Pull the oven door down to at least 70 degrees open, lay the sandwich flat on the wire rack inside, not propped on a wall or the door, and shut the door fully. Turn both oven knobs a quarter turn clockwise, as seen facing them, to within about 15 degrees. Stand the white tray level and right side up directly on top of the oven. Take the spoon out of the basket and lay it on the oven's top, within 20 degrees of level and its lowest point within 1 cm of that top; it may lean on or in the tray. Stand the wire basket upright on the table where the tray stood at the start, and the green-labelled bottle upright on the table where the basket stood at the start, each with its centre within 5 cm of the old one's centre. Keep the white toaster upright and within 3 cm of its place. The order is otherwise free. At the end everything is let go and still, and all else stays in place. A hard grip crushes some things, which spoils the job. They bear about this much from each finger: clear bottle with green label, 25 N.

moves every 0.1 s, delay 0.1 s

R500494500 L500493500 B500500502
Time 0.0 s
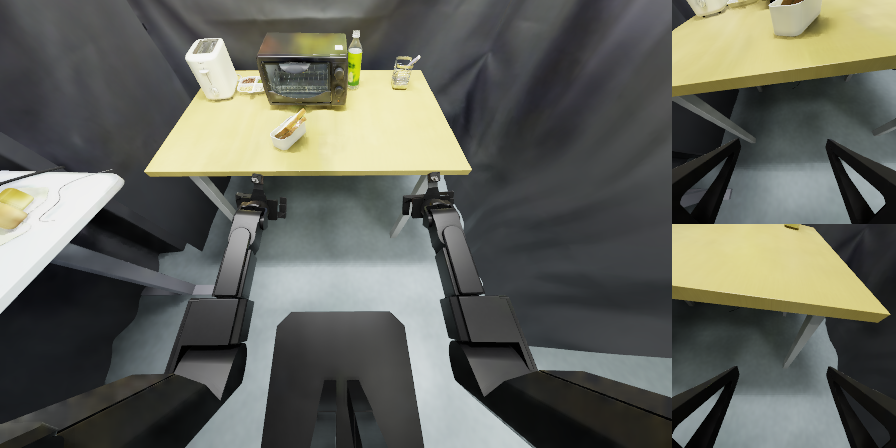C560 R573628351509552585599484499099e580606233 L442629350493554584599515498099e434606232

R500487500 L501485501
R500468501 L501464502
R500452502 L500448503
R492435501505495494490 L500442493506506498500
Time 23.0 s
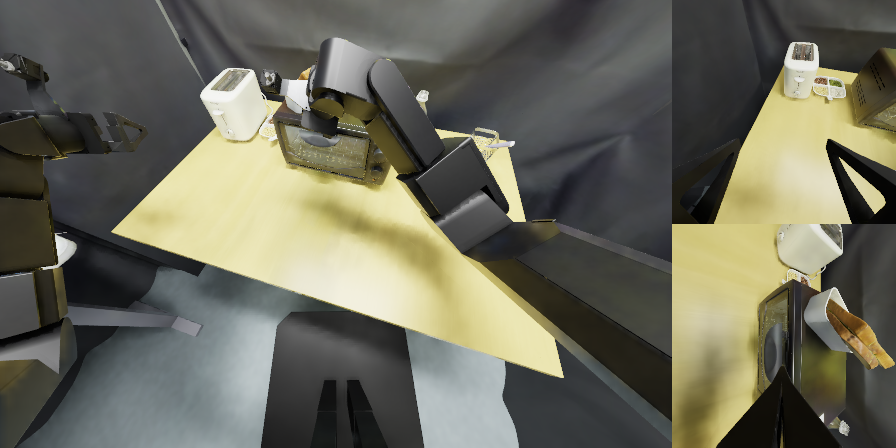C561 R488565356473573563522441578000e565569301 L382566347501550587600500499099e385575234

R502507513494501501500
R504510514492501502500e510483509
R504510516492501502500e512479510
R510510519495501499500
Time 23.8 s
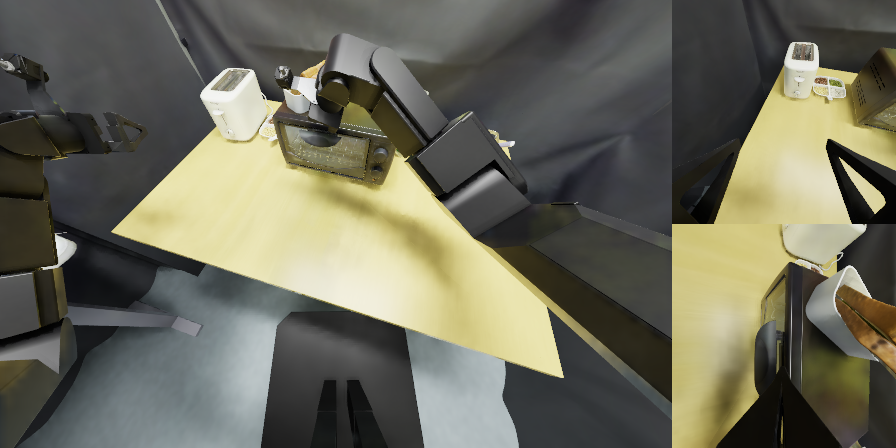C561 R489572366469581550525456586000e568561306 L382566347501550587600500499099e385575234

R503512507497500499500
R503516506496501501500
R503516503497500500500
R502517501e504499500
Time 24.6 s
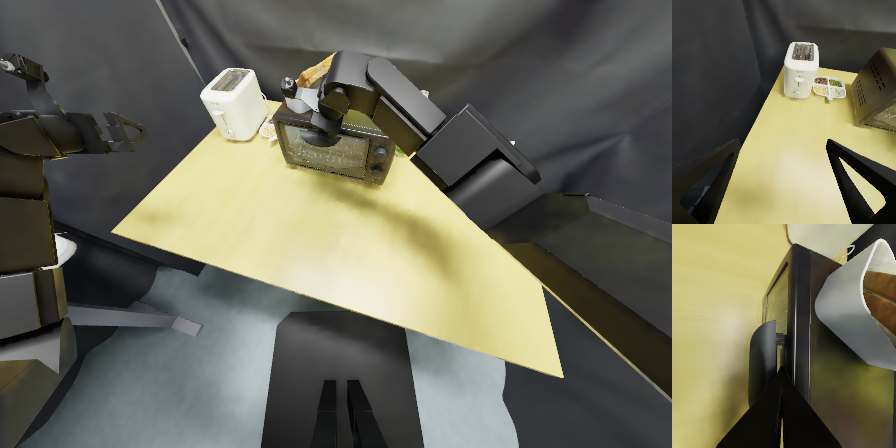C561 R489579369468582547524459588000e570557307 L382566347501550587600500499099e385575234

R501510499
R502508499
R502507499
R502507499
R502507499
R502507499
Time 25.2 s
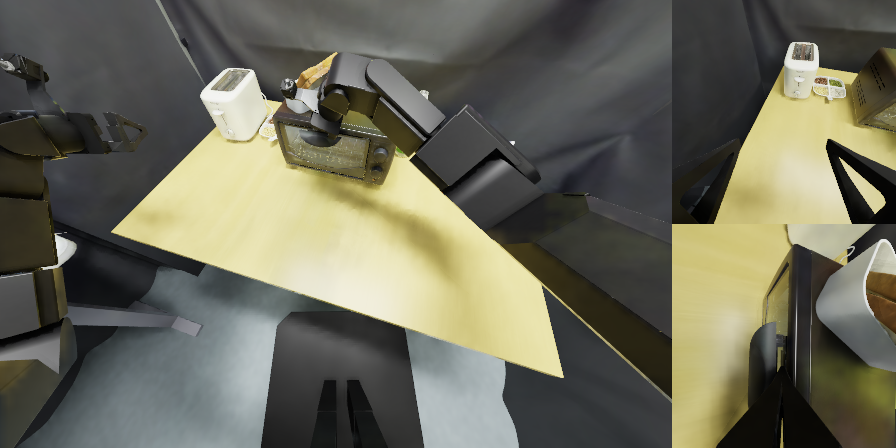C561 R489580369468582547524459588000e570557307 L382566347501550587600500499099e385575234

R501507499
R501506498
R501505499
R500502499
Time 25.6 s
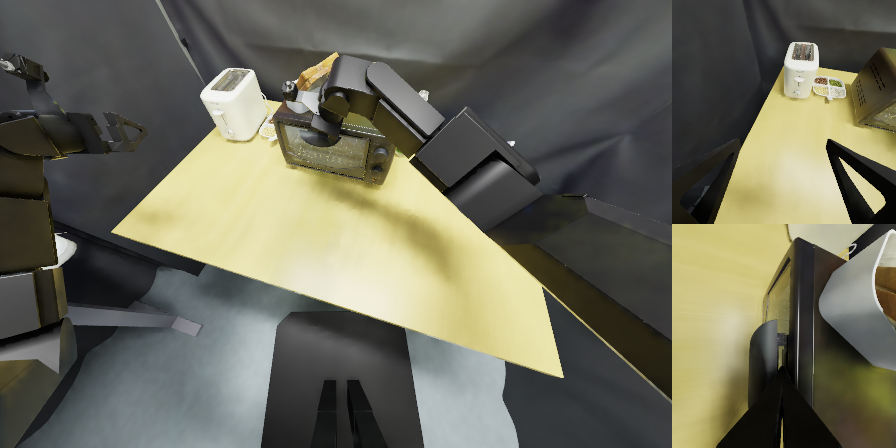C561 R489581369468583547524459588000e570558307 L382566347501550587600500499099e385575234

hold
hold
R499501494500501500500
R498502488501501500500
R492504475504499500500
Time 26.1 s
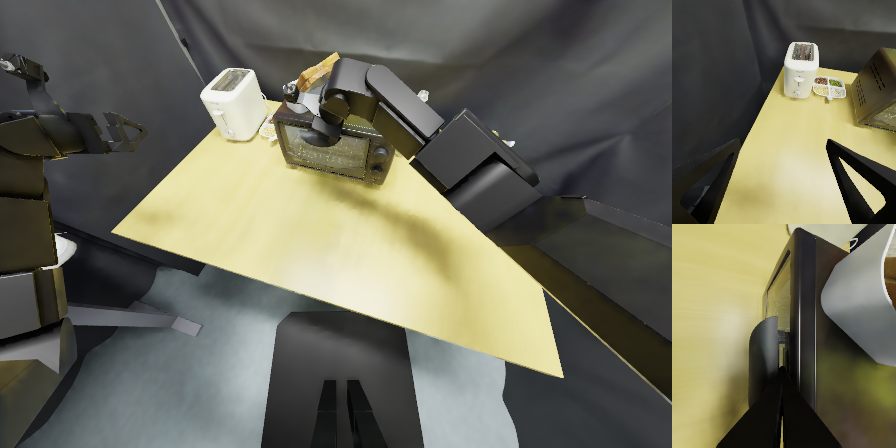C561 R490582368470583548527459587000e570560305 L382566347501550587600500499099e385575234

R487506466506498499500
R483512460509497498500
R484515461510496497500e503519488
R484518462510495497500e503517489
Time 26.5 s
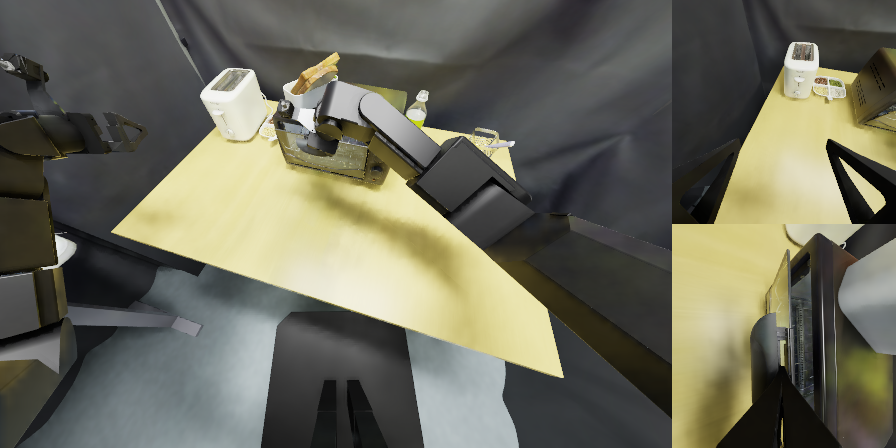C561 R488585358474577559527447581000e571567301 L382566347501550587600500499099e385575234

R487518467513496495500
R487521469512497496500
R488523470512497496500
R489523473513497496500
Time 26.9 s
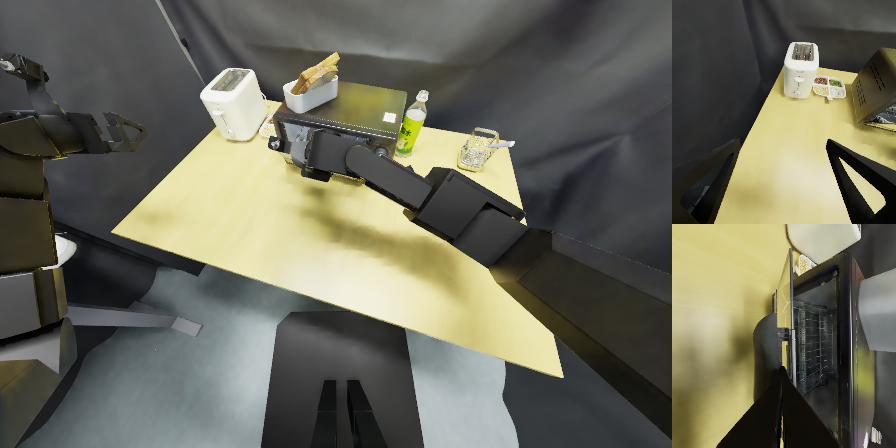C561 R485590350479563575522429567000e571574297 L382566347501550587600500499099e385575234

R490524475513497495500
R491525478513497495500
R492526480513498495500
R494528482512498495500
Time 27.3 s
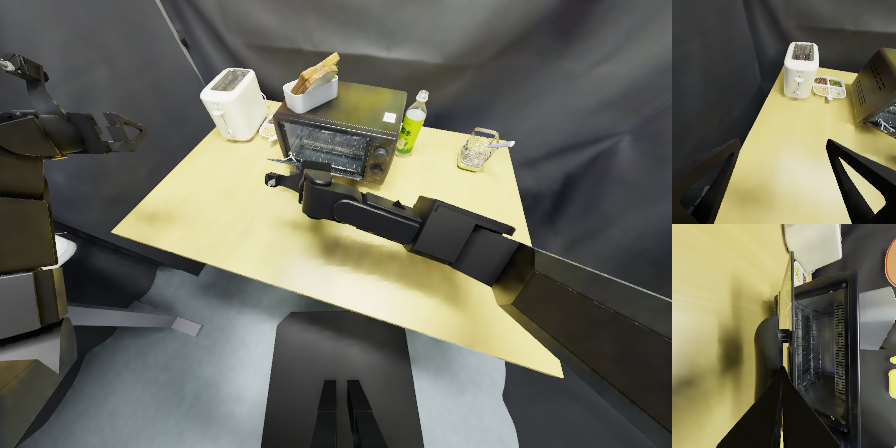C561 R483597343481545587517414548000e570580292 L382566347501550587600500499099e385575234

R494531484511498495500
R495536487509499495500
R496540489506500496500
R497536492502501496500
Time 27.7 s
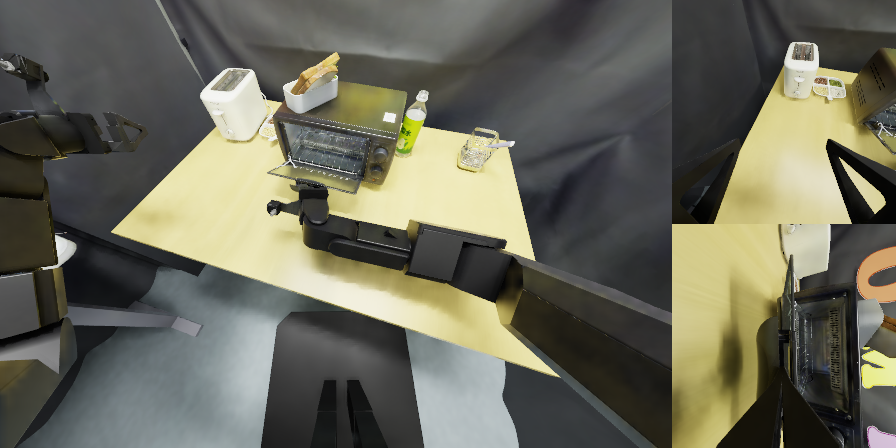C561 R481607339481530594512406533000e569586287 L382566347501550587600500499099e385575234

R498528495
R497513499e495508492
R496505499e496505495
R496501499
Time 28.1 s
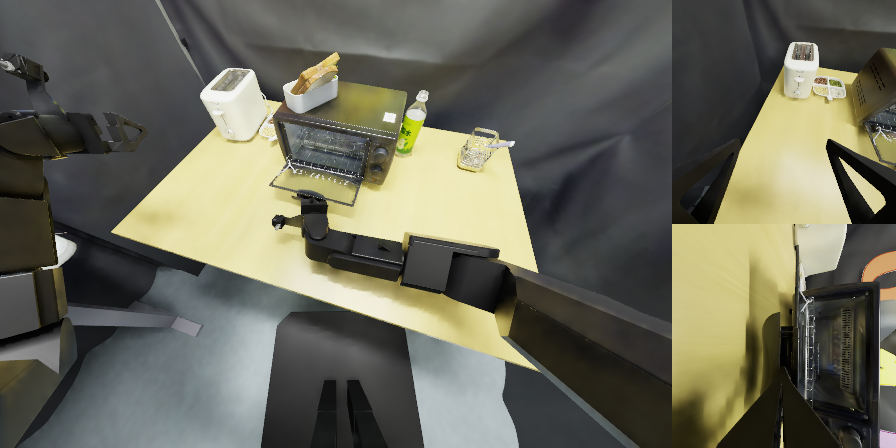C561 R482615337483531594509406533000e568589284 L382566347501550587600500499099e385575234

R496498500
R495497500
R495497500
R496498500
R498498501
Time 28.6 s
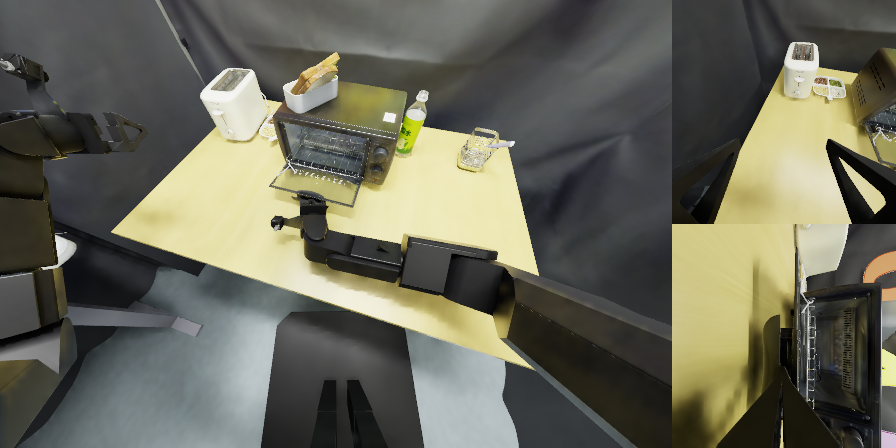C561 R481615337483531594509406533000e567589283 L382566347501550587600500499099e385575234

hold
hold
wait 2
R501499495
R503497489
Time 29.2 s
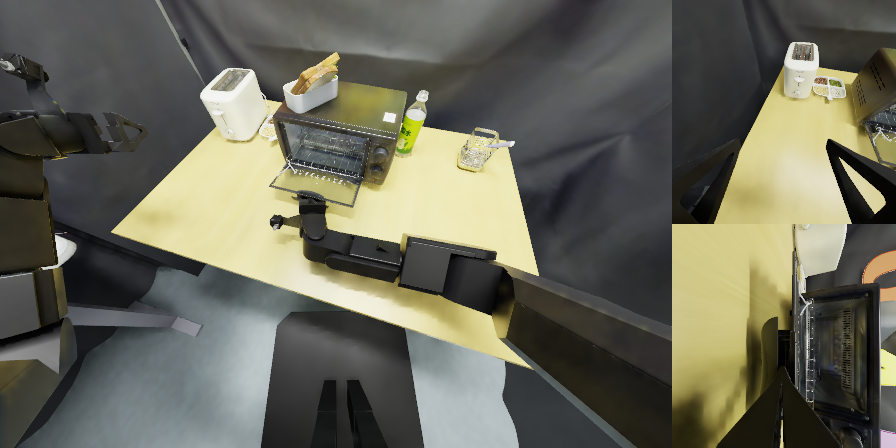C561 R481614337484531594510406533000e567589283 L382566347501550587600500499099e385575234

R503489483
R502480479499498502500
R503463487497498503514
R502450495494497503505
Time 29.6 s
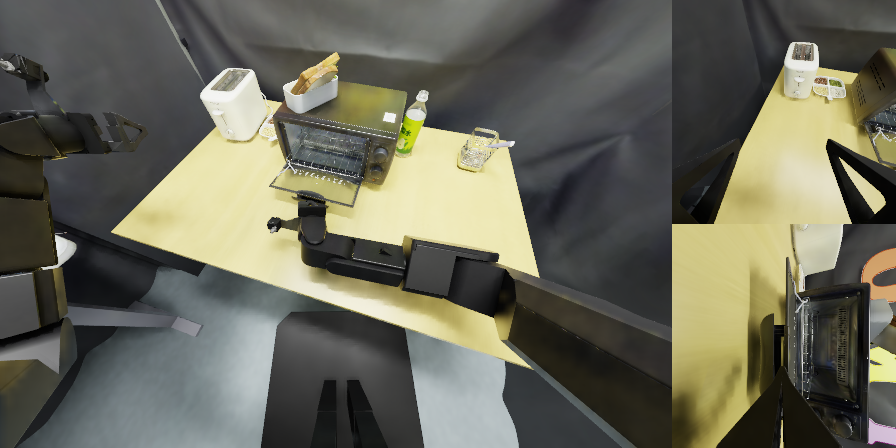C561 R482610330484537592509408538001e569588284 L382566347501550587600500499099e385575234

R505431508496493502508
R510419519499489500500e521468528
R519423524499486497519e530460528
R521431523498484496515
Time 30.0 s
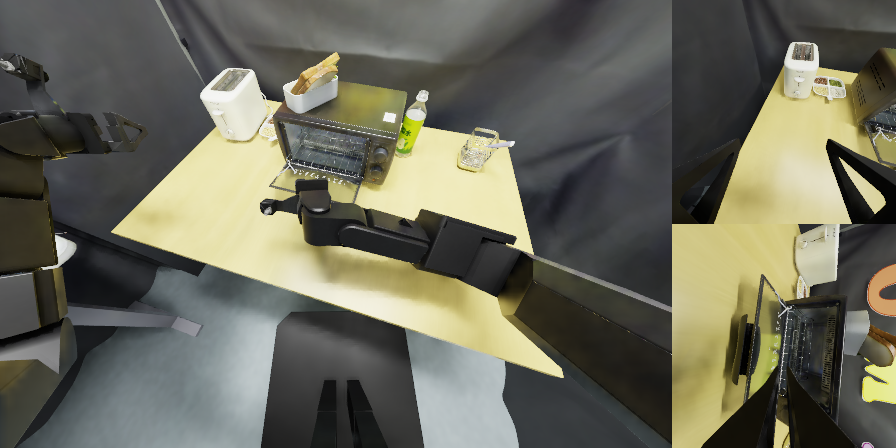C561 R483589333472549582499414551014e575577292 L382566347501550587600500499099e385575234

R525430528501483494523
R526431529501483493515
R525435529500483492523
R525438530499483492516
